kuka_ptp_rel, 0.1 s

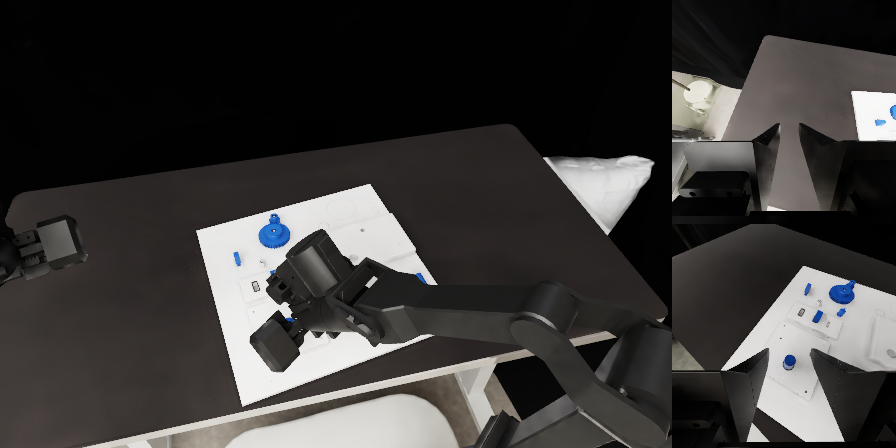R joints 38 80 40 -6 1 0, 291 -26 88, 56 42 -71, 60 -80 0, 48. L joints 10 82 74 -45 -1 -2, 370 318 201, 58 12 -81, 21 -98 1, 22. Camera -122 -4 708, 67 -16 -72, -23 -97 0

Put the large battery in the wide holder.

R: PTP_REL {A1 -0.02, A2 -0.13, A3 0.27, A4 -0.41, A5 -0.02, A6 -0.02}
L: GRIP(22.0)
